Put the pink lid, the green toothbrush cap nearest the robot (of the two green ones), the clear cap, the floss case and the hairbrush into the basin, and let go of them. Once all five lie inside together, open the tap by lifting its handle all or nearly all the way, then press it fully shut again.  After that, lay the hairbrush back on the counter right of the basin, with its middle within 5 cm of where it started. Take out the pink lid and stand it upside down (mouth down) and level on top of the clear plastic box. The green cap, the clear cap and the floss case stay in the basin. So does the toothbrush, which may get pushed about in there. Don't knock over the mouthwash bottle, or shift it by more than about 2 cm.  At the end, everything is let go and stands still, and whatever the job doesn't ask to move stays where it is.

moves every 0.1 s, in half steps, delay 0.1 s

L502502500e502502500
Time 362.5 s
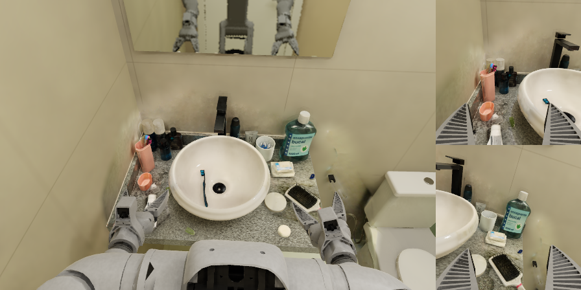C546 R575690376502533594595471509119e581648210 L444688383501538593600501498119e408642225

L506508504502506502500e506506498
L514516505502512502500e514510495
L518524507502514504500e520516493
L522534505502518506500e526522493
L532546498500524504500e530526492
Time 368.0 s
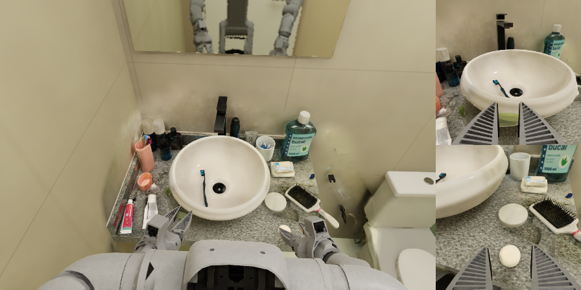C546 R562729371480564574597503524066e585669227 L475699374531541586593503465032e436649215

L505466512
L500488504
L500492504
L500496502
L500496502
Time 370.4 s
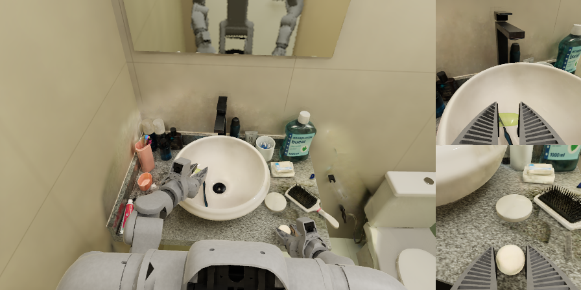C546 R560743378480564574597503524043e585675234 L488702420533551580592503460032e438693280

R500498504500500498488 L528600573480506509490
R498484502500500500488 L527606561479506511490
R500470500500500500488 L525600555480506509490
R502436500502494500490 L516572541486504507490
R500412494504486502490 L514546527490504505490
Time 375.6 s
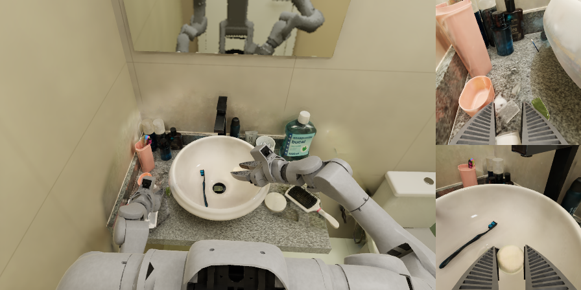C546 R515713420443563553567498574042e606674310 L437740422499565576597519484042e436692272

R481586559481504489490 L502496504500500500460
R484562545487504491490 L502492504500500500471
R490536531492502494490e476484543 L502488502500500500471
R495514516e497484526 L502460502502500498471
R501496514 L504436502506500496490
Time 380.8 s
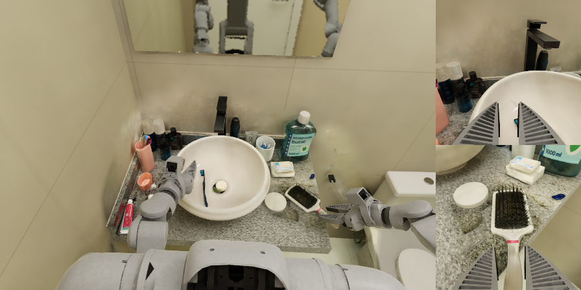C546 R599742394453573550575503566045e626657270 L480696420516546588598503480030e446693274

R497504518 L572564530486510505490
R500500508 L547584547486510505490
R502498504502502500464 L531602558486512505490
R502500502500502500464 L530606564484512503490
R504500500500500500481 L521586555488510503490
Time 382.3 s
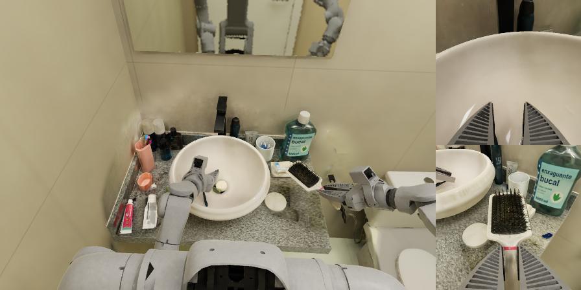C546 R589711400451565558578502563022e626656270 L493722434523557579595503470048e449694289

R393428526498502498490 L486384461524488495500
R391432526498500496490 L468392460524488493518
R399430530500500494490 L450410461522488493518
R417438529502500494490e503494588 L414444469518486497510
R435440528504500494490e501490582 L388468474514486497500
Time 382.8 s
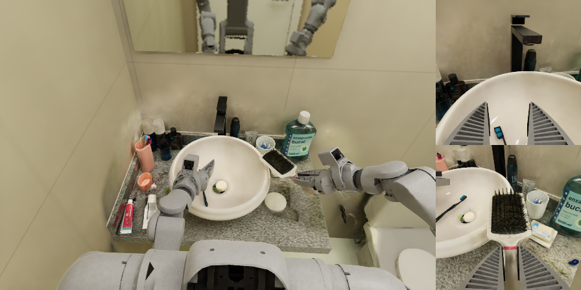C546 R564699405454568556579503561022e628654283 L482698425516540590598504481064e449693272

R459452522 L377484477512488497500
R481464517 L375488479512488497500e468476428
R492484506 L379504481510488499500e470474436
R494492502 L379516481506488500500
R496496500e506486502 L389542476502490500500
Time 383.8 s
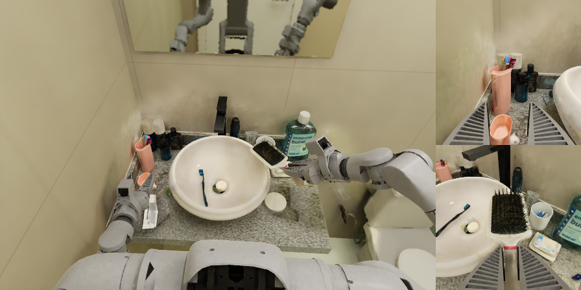C546 R558693407455568557579501561022e629652291 L427715416495534594600504504064e442684249

L495556512
L501530510
L502508508
L504502506e490500503
L504498504e490500503
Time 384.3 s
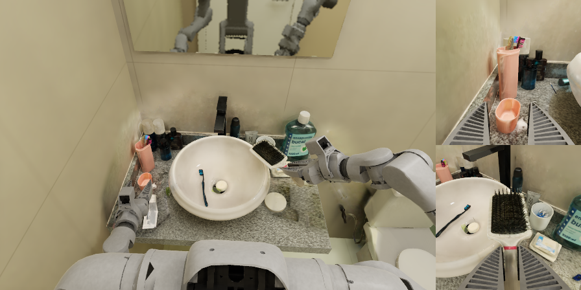C546 R558693407454568557579501561022e629651291 L426723417494534594600503506064e441685250

L504498502
hold
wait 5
R484502501 L500506506498496500507
R468506502500502502490 L499512512496496500507
R426506506504502504490 L495526526494494500505
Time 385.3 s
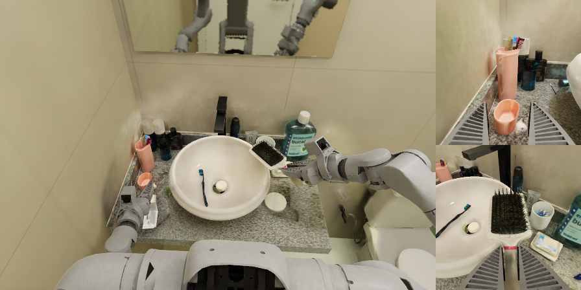C546 R555694407455568557580502561022e628654294 L426724418493535593600503507069e440686253

R396508508506502504490 L494534536492492500500
R370500511510500505490 L496538544490490501500e497522556
R365494520512502507490e453554557 L495538546490490501500e495522558
R359498518513502509490e439560557 L494532542492492500500
R363498520512502507490 L496526536494492498500
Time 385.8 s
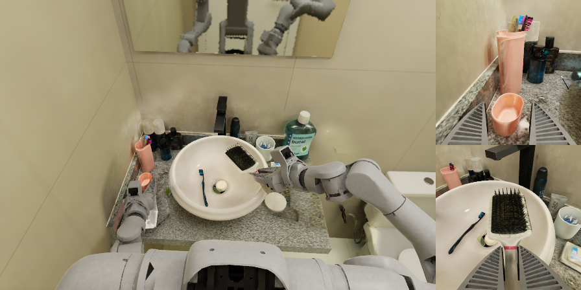C546 R529701407454565561581503558022e619664302 L425733426487542590599504513070e441690262

R383524523504502504490 L497514524496494500500
R403546527498504500490 L499506512
R442576533492508492490 L496502504e488500507
R460592532487510491490 L496500502e484498503
R478582529489508491490e456512533 L498498502500500500470
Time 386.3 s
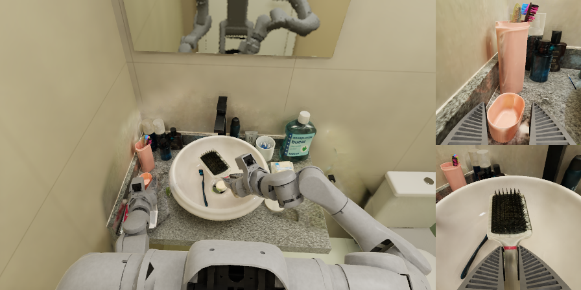C546 R506718413459568560585504553022e600678313 L425735430484544588599504516070e441692267

R483564519492504492490e473502524 L498500500500500500470
R497532520 L498500500500500500485
R499516514 L498500500500500500485
R496506504 L499488490500500500485
R498504502 L501478482
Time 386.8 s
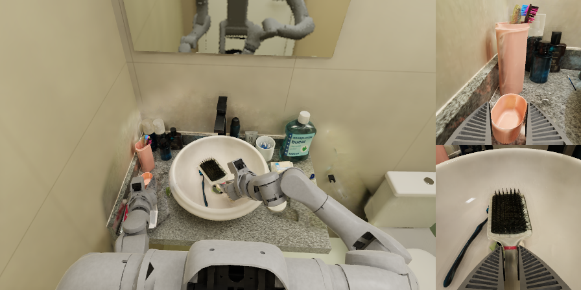C546 R505728415463572558586504551022e595679316 L425735430484544589599504516057e440691267

L500458464500502500490
L497446448502504500490
R498502500502498500522 L494432432502506500490
R498502500502498500522 L494426424502510500490
R500500498500500500517 L498412430502510500490e474462427
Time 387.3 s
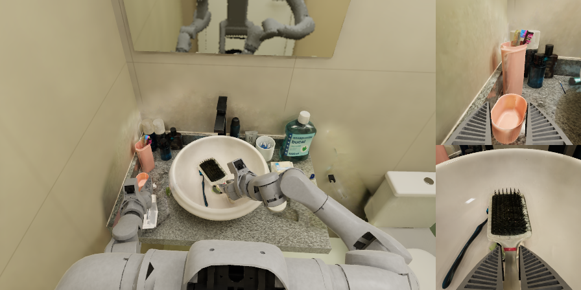C546 R505728416462572559586503551033e595679316 L424722419487542590599503513057e439687256

L504404436500510502490
R498500498e508494504 L507416452498508502490
Re508494506 L508434464498506500490
R500496504 L507464482
R500496504 L504484492
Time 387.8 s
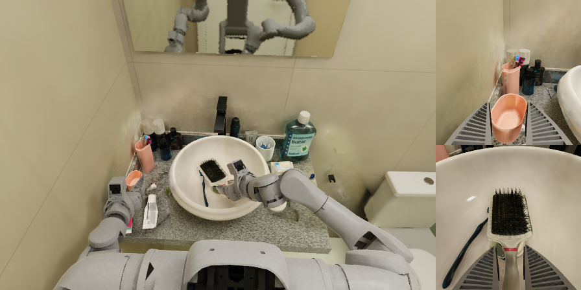C546 R504729415462572558586503551041e596679316 L425703407492542590600504507057e435681246

L502496498
hold
hold
hold
hold
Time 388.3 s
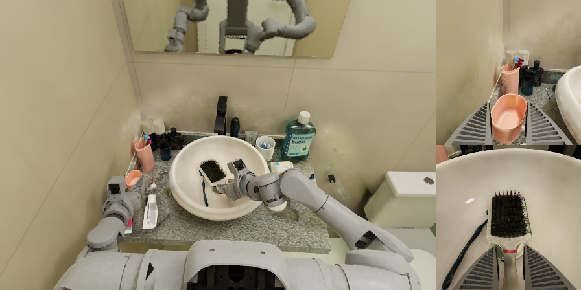C546 R504728416462572559586503551041e596678316 L425702407493542590600504506057e435681245

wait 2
R502490494 L510494499504500492490
R505480490 L520490497507500482490
R511450489508498508500 L542480496514500461490
R513428485513494517500 L560474493519500447490
R515414483522490529500 L568472490520500435490e564482464
R517404487528490537500 L569470488520500429490e552478469
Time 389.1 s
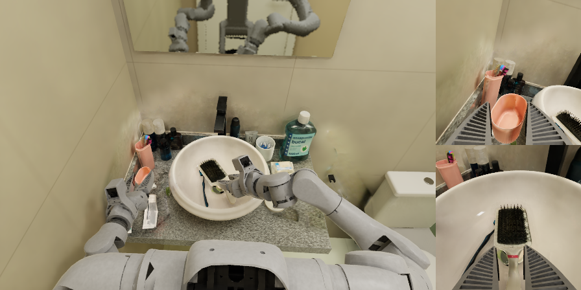C546 R505712414451560563583509555041e606674309 L438696406509530595594466502057e446679240

R515414477530482534540 L567472488516504427490
R515422473532474528540 L569474488512508425490
R514434469533462516528 L572474490508512425490e514498499
R514444467532454504509e536458458 L574470492508514425490e494502502
R516448469536448496505e517476485 L572478492502518430490
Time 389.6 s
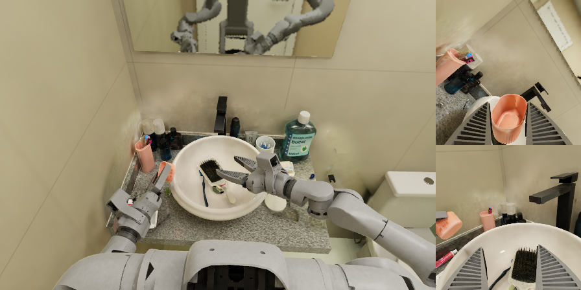C546 R506687408423527558561506579084e623663292 L456687403529505596553416489057e454678238

R514452465536446494500 L576480490498522430490
R522444465540446496500 L572474494498526430490e471518524
R528430468544446500500 L572474496496528430490e451520527
R532432462544446504500e467536550 L574482494492532434490
R532430462544448506500e458540564 L574478494490534436490
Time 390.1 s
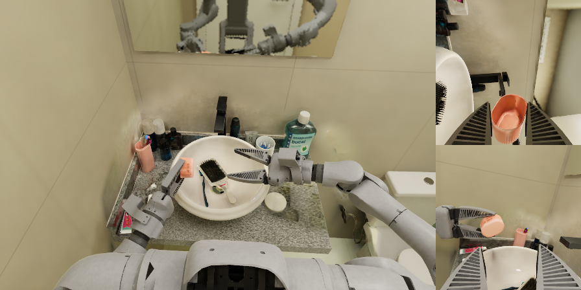C546 R511675396404516525521478595085e624661295 L473682401545485588496401485056e449681243

R525444475532462506500 L574474494488536437490e446522545
R517460485524474503500 L574474494489538439490e437522552
R510480493512488501500 L564488496487536447490
R502492500506496502500 L560486497487534453490
Re512482503 L544490498492524466490
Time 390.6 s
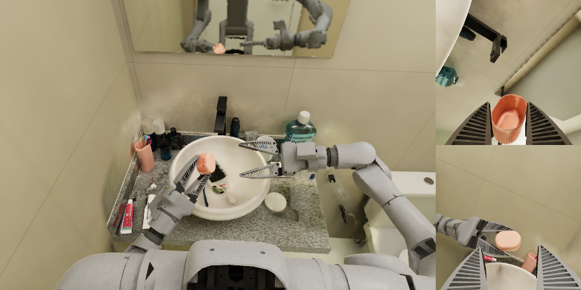C546 R516665390401510503498458591085e617666305 L492675399556464575442418504056e439686253

Re518478503 L528496498495516480490
R506496506 L514498501498508492490
R504496506 L508502502
R500506500 L504502502
R502508498 L504504502
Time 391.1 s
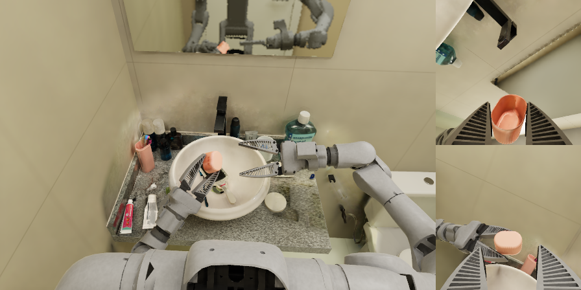C546 R516664390400509502498457590085e619664306 L497673399558459570433427512056e436688259

R500506498 L504504500
L504502500
hold
hold
hold
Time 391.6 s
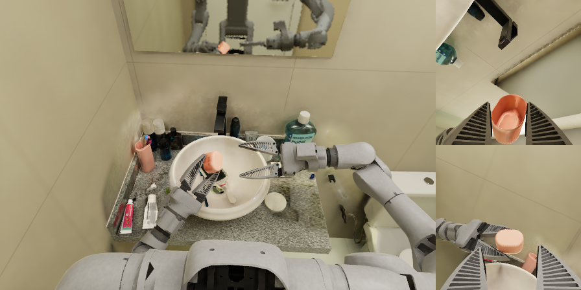C546 R516665390400510502498458591085e619664306 L497673399558459570433427513056e436688259

hold
R492500500
R484500501
R464504500
R450508501500502500500e496502506
R442508501e492506506
R442506501
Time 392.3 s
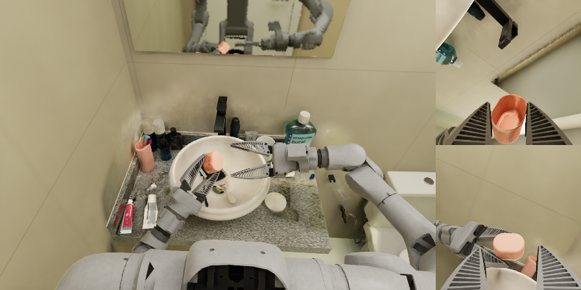C546 R507666391400509503499458591085e617665307 L497673399558459570433427513056e436688259

R442506501
R444506501500502500500
R462504502
R478504499
R490504501
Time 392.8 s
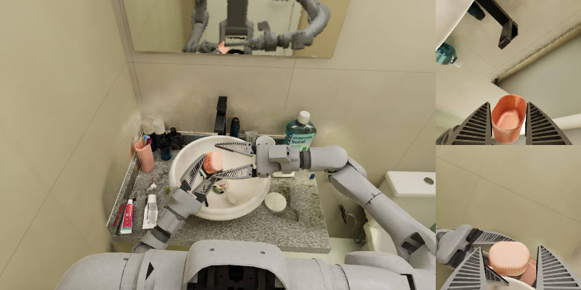C546 R497667391400508504500458591085e615667309 L497673399558459570433427513056e436688259

R496504500
R498504500500500498463
R498506500500500498463
R498506500500500500480
R500504502500500500484
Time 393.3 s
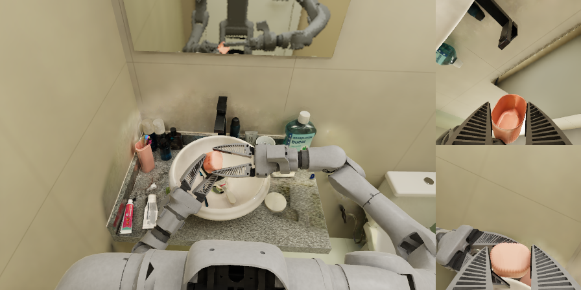C546 R496667391400508504500458591065e614668309 L497674399558459570433427513056e436688259

R500504500500500500484
R500502500500500498484
hold
hold
hold
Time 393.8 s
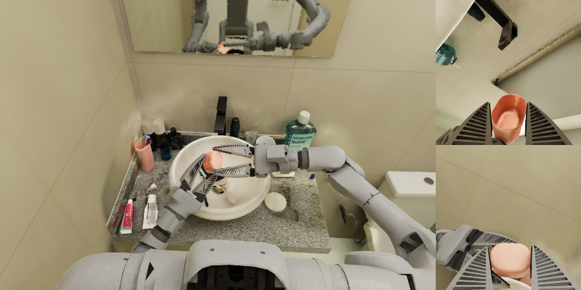C546 R496667391400508504500458591065e614668309 L497674399558459570433427513056e436688259

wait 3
L502500498500500500520
L502500498500500500520
L502500500500500500516
hold
hold
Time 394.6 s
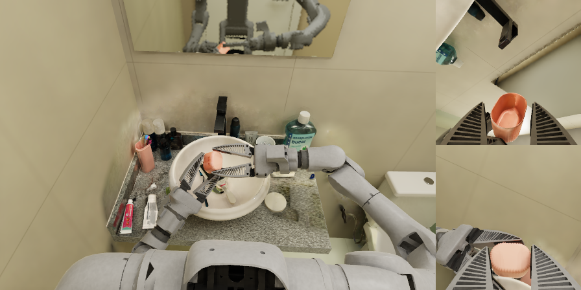C546 R496667391400509504500458591065e615668309 L497674399558459570433427513073e436688259

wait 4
R502498498 L491506490
R506496496 L485510483
R522486497500502498490 L475514477500496506500
R538478496498504496490 L469516476499492514500
R551498519491510486490 L476500495500484530500
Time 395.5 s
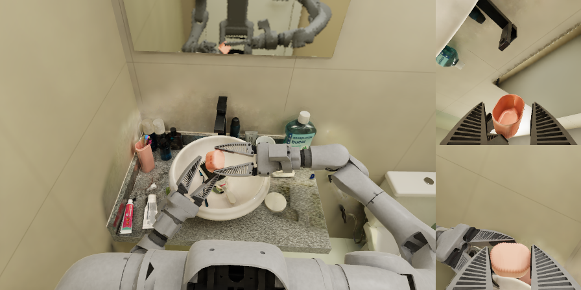C546 R499664391401511506500457590065e617665309 L494675395558462571436424511073e436686255

R558524543487516477490 L483488519498478544500e511476447
R558548571484520469490 L486472539497474552460e516480457
R553566589482524465490 L489466549497474558460
R547584594482526463490 L489460555497476558466
R543586592482524465490 L491458557497478556493
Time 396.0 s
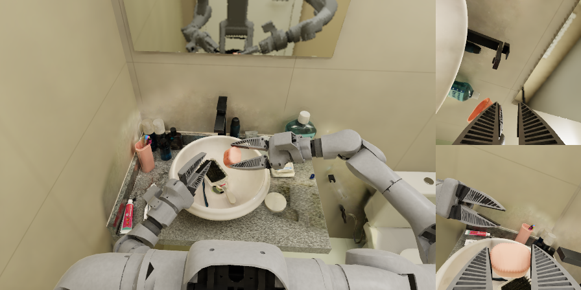C546 R513680408410539519507470595065e620658313 L491672404555492583478403505026e439684250

R537590588484522467490e463508560 L496460570495482546500
R529588585484520467490e454510569 L503464582494486534500e494544601
R508600574486510461490 L509472596493490522500e491546629
R498600572487502455490 L512480606493494514500
R484584567492496456490 L514486609493494510500
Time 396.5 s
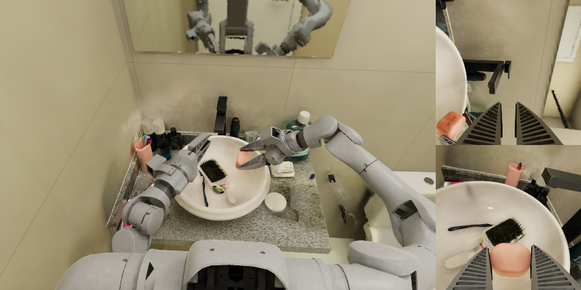C546 R521709427433571522510480597064e609657329 L492668424545514588506401513022e442691270

R475576561496492460490 L516486609493494510500
R476556541496492472490 L513486589494496508500
R479538525499494486490 L510484572496496504500e497496594
R489526511500498494490 L506490542e489496557
R494520500e500492506 L499496522
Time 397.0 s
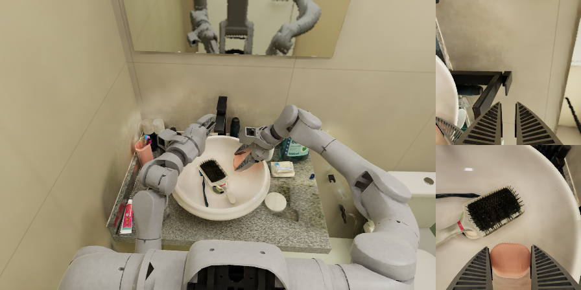C546 R518723436449584517502481598064e595655343 L495666442541521589511402518022e444694294

R500512502e508488504 L498502508
R506504506 L500502504
R506504506500500500514
R506504504500500500513
R506506502500502500511
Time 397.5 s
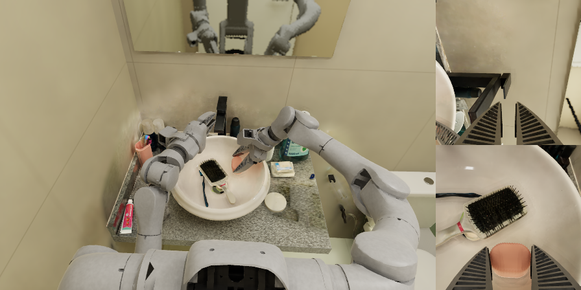C546 R518725436449585517501481598074e595653344 L495666444541522589511402519022e443694296

hold
hold
R500504496
R500504496
R500500498
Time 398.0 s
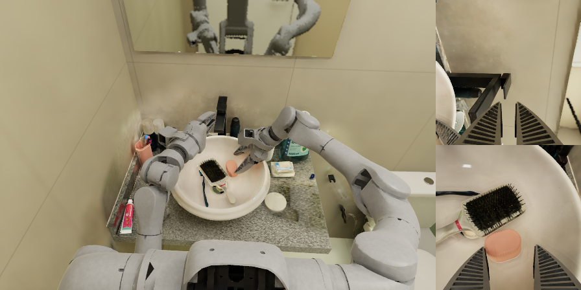C546 R518725436449584517501481598075e596653344 L495666444541522589511402519022e443694297

R502496498
R505476490500502504500 Le484498507
R511456483498504508500 Le480496507
R512440461499512520471e568494458
R511436441498520532471e586506427
